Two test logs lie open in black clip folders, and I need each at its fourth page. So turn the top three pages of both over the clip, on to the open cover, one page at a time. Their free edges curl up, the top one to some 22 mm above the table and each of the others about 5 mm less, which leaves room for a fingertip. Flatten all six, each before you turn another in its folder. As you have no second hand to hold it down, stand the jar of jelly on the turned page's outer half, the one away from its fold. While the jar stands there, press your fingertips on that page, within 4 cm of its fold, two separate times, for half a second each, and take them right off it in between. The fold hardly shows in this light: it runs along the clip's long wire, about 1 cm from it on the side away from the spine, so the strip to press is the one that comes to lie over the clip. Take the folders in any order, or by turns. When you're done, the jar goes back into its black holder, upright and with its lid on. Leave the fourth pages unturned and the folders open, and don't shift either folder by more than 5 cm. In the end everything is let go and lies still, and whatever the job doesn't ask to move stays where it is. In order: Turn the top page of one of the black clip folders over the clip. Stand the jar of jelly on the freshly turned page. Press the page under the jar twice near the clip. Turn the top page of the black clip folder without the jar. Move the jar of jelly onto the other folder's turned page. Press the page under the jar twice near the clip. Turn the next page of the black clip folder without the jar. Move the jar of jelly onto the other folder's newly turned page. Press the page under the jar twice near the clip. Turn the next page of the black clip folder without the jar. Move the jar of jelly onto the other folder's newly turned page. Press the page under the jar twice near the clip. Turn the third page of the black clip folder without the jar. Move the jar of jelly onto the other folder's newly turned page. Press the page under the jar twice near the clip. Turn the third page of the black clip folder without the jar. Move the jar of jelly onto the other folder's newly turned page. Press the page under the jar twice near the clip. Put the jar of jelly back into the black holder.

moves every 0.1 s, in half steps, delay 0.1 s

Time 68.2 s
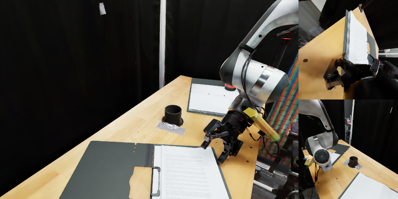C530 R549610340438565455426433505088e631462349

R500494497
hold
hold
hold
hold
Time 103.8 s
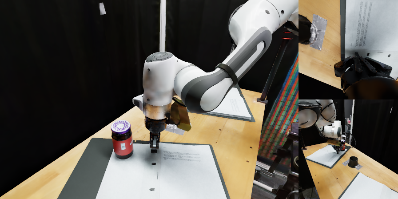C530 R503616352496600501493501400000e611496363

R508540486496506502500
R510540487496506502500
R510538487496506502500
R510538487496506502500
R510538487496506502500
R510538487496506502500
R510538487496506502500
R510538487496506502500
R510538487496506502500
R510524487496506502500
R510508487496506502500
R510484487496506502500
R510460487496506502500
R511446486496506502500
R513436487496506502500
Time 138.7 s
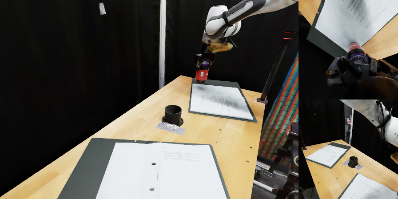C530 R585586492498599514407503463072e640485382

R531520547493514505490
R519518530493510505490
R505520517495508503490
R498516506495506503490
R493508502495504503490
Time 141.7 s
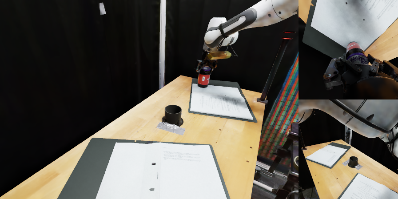C530 R590599500497599512404500471088e640498389

R503498492
R503498492
R501498493
R502480491
R505462491
R507432491
R509406489
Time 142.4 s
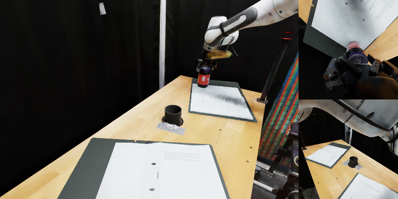C530 R590597500496599512404500471088e641497388

R508406483
R505418474
R499450453498498499480
R493480431498498499480
R489502410497498498464
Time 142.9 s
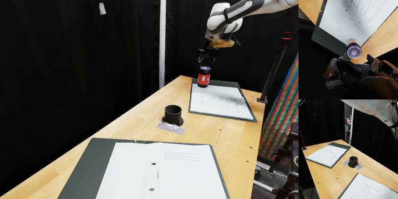C530 R590582499496599512405499470080e642489385

R484508401500500497473
R483516398501502498465
R486518398504504498473
R492532403504504498469
R499542410504506498478
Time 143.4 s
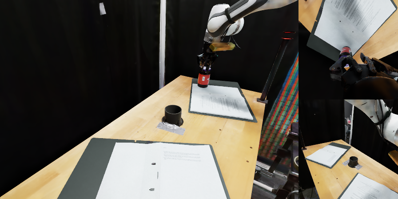C530 R585585486496599510405499468039e641481380

R504554420504506498476
R507562429504504498485
R507570442504504498487
R507574452505504497495
R507578468505504497500
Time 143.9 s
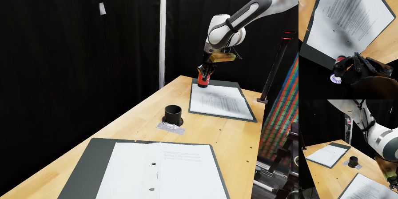C530 R583597471496600509405499468003e639477376

R505582481507504498500
R505564494507504498500
R506560502507504498500
R505552507507504498500
R504538508507504498500
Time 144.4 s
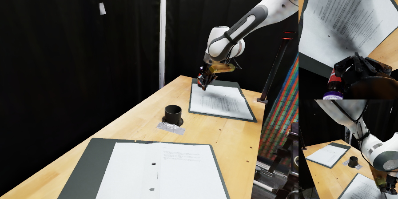C530 R583610467496600508405498469001e638480377

R504530508507504498500
R503524510507502498500
R503524510507502498500
R501528511507502498500
R501524511507502498500
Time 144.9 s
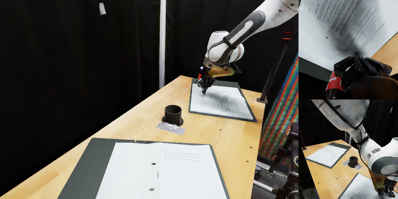C530 R583614467495600508405498469001e637483379

R501524511507502498500
R503530510505502497500
R503536510505502497500
R503542510505502497500
R503548510505502497500
R503548510505502497500
R503548510505502497500
R504548508505502497500
R504548508505502497500
R504548508505502497500
R504548508505502497500
R504548508505502497500
R504548508505502497500
R504548508505502497500
R503548505505502497500
R503530505505502497500
R503514505505502497500
R503488505505502497500
R503462505505502497500
R503446505505502497500
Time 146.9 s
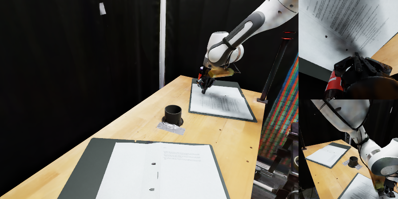C530 R583614467495599509405498469001e637483379

R505436504504502495500
R508466499502502494500
R511500496502502494500
R512528494502502494500
R513544493502502494500
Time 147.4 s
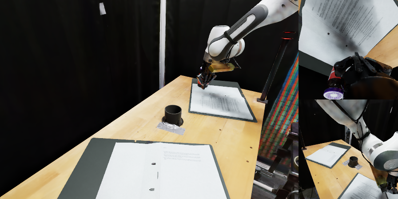C530 R582608469494599510405498469001e638480377

R511544496504502495500
R507538501504502495500
R505532504505502497500
R504530508507502498500
R501522511507502498500
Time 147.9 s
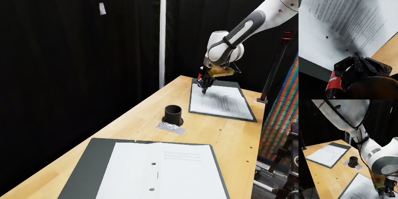C530 R583614467496600508405498469001e637483379

R501522511507502498500
R503528510507502498500
R503534510507502498500
R503540510505502497500
R502544507505502497500
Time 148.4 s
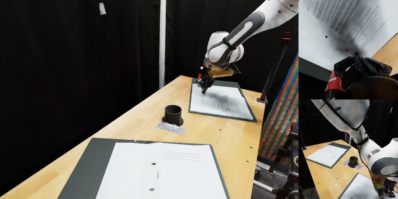C530 R583615467495599509405498469001e637483379

R502544507505502497500
R502544507505502497500
R502544507505502497500
R502544507505502497500
R502544507505502497500
R502544507505502497500
R502544507505502497500
R502544507505502497500
R502544507505502497500
R502544507505502497500
R502524507505502497500
R503504505505502497500
R496474492504502498500
R487446477503504500500
R476430459499504502500
R472424438496504502500
R473428421493504502500
R476436410492506504500
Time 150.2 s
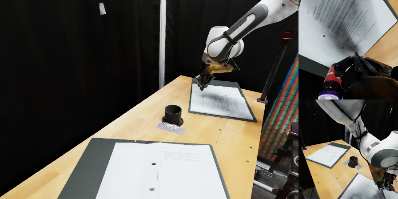C530 R578608465493599509405496469001e637480376

R478446404491506505514
R481452404489506507505
R482458402488508506512
R484464401487508507505
R483472398487508507521
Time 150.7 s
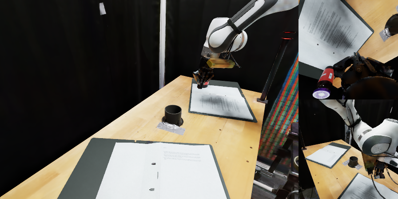C530 R569598450487599503405488470012e639471369

R483478398485508509513
R486486398484508510528
R488490399484506510519
R491492401486506512531
R491494404486504515524
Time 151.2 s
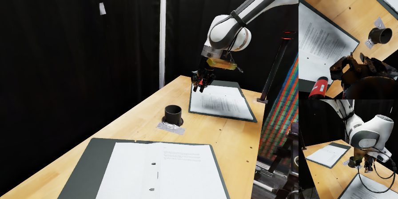C530 R562595434480598494406479474036e641466365

R491496407486504515527
R493498408489504514519
R496498411489504514526
R496500411489504514518
R499500410489504514516
